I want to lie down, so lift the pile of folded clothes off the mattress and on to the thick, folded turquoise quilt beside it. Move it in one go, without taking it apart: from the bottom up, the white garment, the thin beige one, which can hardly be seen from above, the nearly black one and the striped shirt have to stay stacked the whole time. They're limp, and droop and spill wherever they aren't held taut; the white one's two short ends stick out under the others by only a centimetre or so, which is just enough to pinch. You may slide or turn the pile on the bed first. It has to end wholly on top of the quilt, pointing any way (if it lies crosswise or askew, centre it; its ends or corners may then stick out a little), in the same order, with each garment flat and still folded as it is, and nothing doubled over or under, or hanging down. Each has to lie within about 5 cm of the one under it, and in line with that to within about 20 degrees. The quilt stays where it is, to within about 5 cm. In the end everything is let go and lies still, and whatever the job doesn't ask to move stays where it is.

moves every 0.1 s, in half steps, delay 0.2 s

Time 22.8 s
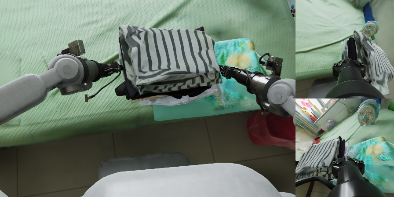C573 R565722347449562559583554515009e636636230 L480724346544580541585448511010e375641262

R586500519 L572496515
R589502517 L574496514e547534543
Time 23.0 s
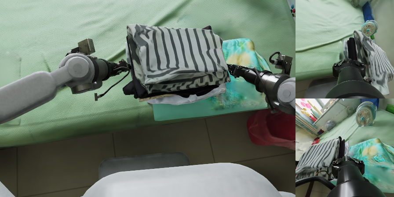C573 R574722349449562559583554515009e636629231 L489724348544580541585448511010e380643269

R588504515 L573496512e549538539
R588506515 L574500514
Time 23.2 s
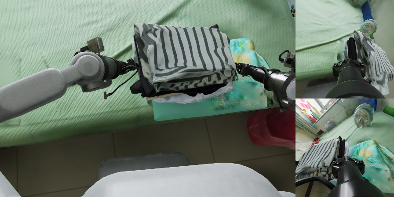C573 R579722350449562559583554515009e636627232 L494724349544580541585448511010e384645272

R589508517 L574504514
R586510514 L571504513
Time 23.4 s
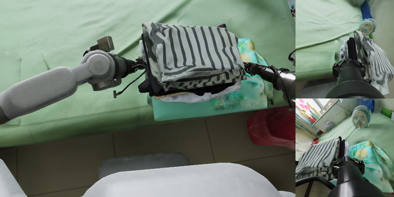C573 R588722351449562560583554515009e636625232 L503724350544580541585448511010e390649277

R582516516 L565514514
R579522518 L563526515e556540526
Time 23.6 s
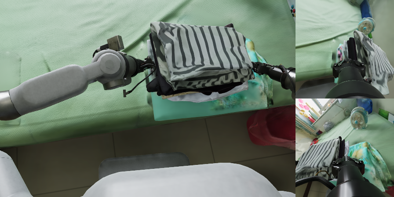C573 R593724351449563559583553515009e636625232 L508724350544580541585448511010e394650280

R563520515 L547524510e543538515
R555532513500506500491 L540534505
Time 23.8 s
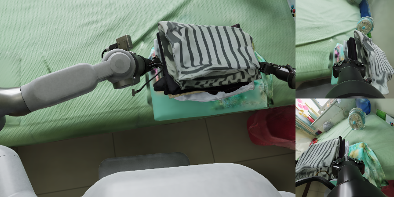C573 R600725352449563559583553515009e636629231 L515726351544580541585448510010e399652283

R552544515 L537548509
R542542506 L530544501
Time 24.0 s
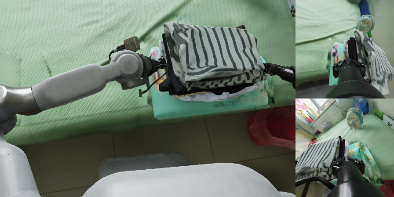C573 R604728353450563559584553515009e636636230 L519729352544580541585448511010e403656285

R526542502 L520542496
R514544501 L518542492
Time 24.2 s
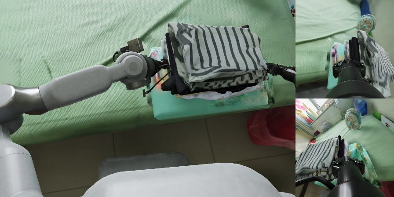C573 R610734354451563560584553514009e635643230 L521735354542580542585449512010e406659285

R511544499 L516542491
R508536498 L518534488e511530491
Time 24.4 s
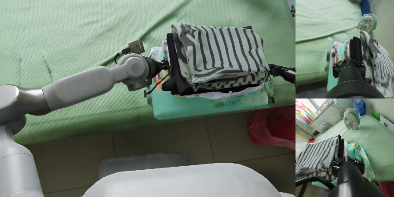C573 R611738355451563561584552514009e634647230 L521739355542580543585449512010e407661285

R508532498e495512512 L519528485499506498492e509528491
R507530496e497506511 L516526484499506498492
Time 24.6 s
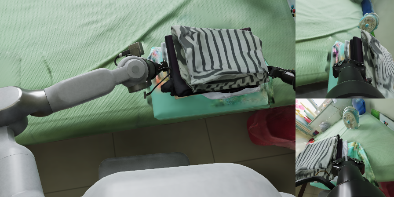C573 R611740355451562561584553514009e633651231 L521742355542580543585449512010e408663284

R507524496 L515524485
R510524497 L514524483
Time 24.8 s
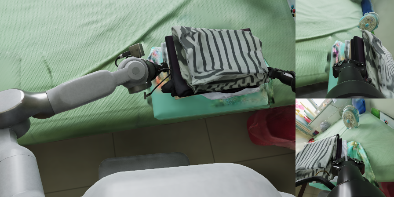C573 R611742355450562561584553514009e633652231 L521743355543579543585448511010e408664284

R510520497 L514518483
R510520494 L513520482
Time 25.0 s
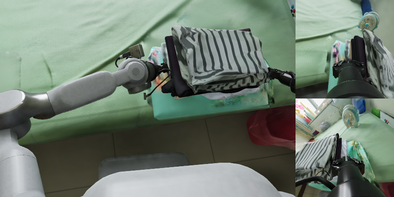C573 R611744355450562561583553514009e633652232 L521745355543579543585448511010e408665283

R510522494e499498507 L513522482
R510526494e499500510 L513526482
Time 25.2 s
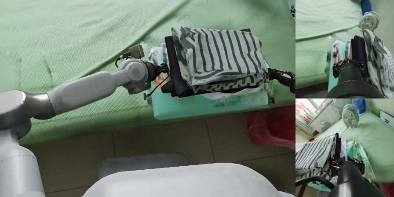C573 R611745355450562561583553514009e632653232 L521745356543579543585448511010e408665283

R511526491 L513524482
R510522490 L512520480
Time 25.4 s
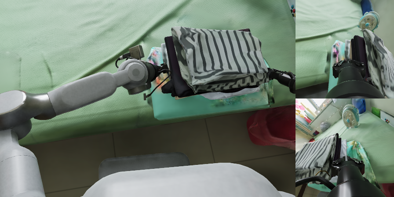C573 R611745356450561561583553515009e632653233 L521746356543579543585448510010e409666283

R510520490 L510518481
R509520491 L509518479
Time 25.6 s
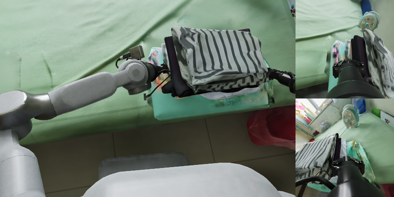C573 R611746356450561561583554515009e632653233 L521747356544579544584447510010e409666283

R509520491 L509518479
R508520489 L509518479
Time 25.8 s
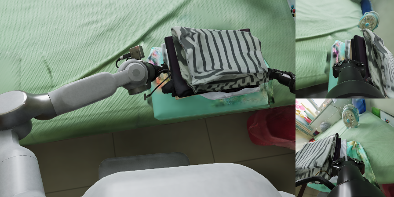C573 R611745356450561561583553515009e632653233 L521747356544579544584447510010e409666283

R509522488 L509518479
R509520488 L509518479
R508520489 L509518479
R508518489495502498518 L509516479496504500519
R509514488495502498518 L509512479496504500519
R508510489495502498515 L510508481496504500516
R499506489497500502505 L517502481497504499507
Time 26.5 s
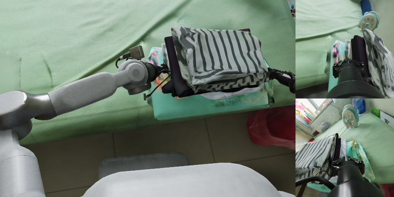C573 R613746356451562561584552514022e632653233 L520747356543579543585448511020e408666283

R503496485 L510490476
R513486482 L501480470
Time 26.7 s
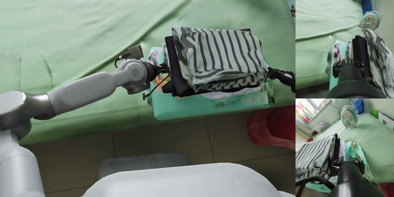C573 R614745356452562561584552513025e633652233 L520747356543579543585448511024e408666283

R533468482 L487460464
R547454481 L470448466
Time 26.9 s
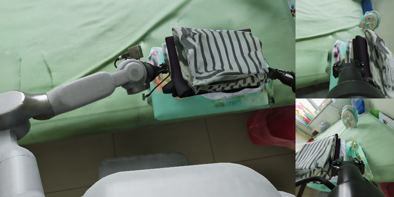C573 R614744355451562561584553514026e633650233 L520746354544579542585448511026e407665283

R552448478e514430497 L466438468
R549452477e511432499 L467440466e455488472
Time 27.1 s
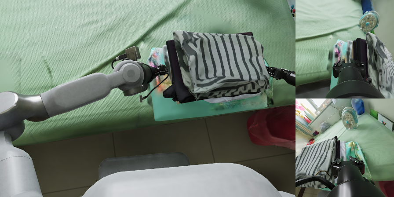C573 R618738354450562561584553514026e635644232 L516740351544580542585448511027e402662281

R539466480 L476452470e466496476
R531474485 L485466474
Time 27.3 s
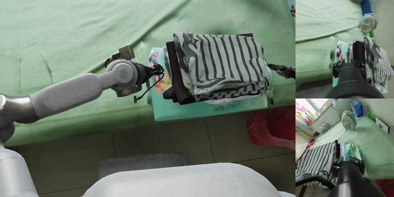C573 R622733352450562561584553514026e636639232 L513735349544580542585448511027e398661279

R519494485 L498486480
R510506490 L503496489
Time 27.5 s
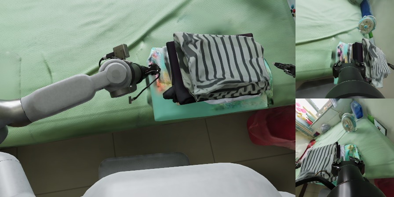C573 R626728351450562561584553514026e636634232 L509730346544579542585448510027e394660277

R504512491 L507502492
R502510492 L507502492
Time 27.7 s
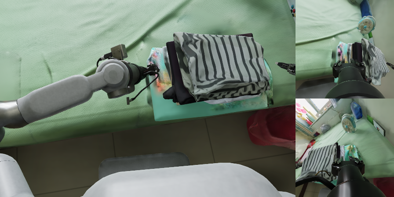C573 R627727351451562561584553514026e636633232 L509729346544579542585448510027e394659276

R502510492 L507504492
R502510492 L507504492
R503506496 L507502492
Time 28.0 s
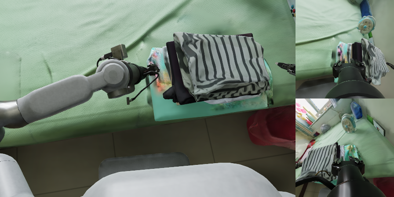C573 R627728351451562561584553514026e636633232 L509729346544579542585448510027e394659276

R503504496 L503502494
L503502496
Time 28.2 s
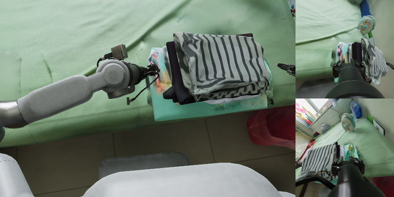C573 R627728350451563560584553513026e636633232 L509729346544579542585448510027e394659276

hold
hold
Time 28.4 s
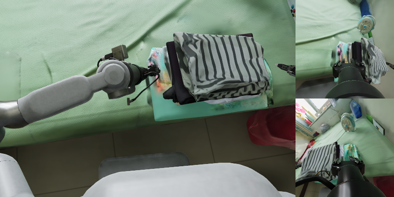C573 R627728350451563560584553513026e636633232 L510729345544579541585448510027e394659276

hold
hold
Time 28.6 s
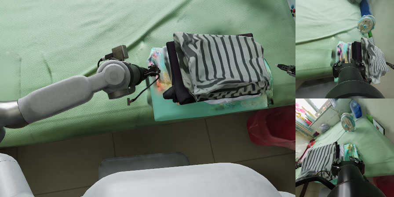C573 R627728350451563560584553513026e636633232 L510729345544579541585448510027e394659276

hold
hold
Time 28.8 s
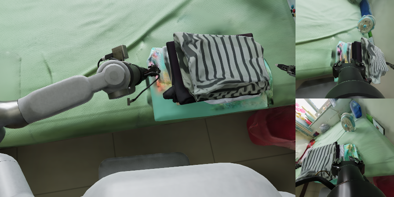C573 R627728350451563560584553513026e636633232 L510729345544579541585448510027e394660276

hold
hold
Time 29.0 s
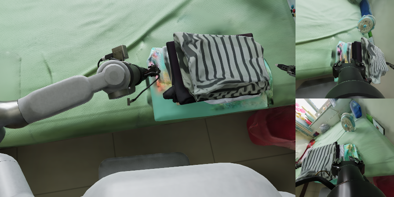C573 R627728350451563560584553513026e636633232 L510729345544579541585448510027e394660276

hold
hold
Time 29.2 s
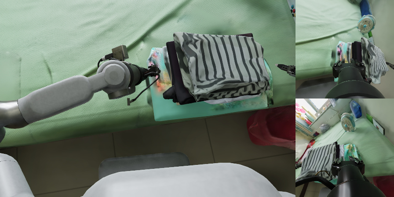C573 R627728350451563560584553513026e636633232 L510729345544579541585448510027e394660276

hold
hold
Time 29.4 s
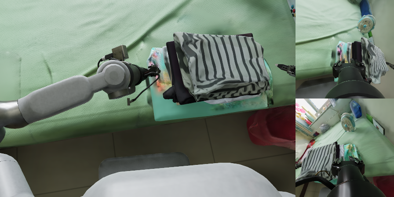C573 R627728350451563560584553513026e636633232 L510729345544579541585448510027e394660276

hold
hold
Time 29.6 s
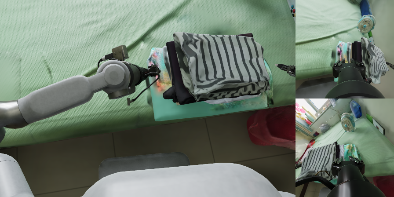C573 R627728350451563560584553513026e636633232 L510729345544579541585448510027e394660276

done
